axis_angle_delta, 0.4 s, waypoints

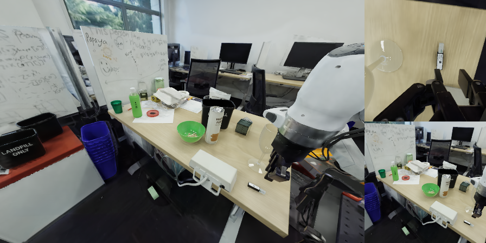R 329 79 115, 2 -9 -100, -31 95 -10, 30. Camera 330 450 451, 65 -54 -53, -63 -78 3

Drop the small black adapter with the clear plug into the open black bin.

position: 1.0 -0.7 -10.0; rotation: 0.58 -0.42 -0.70 1.0
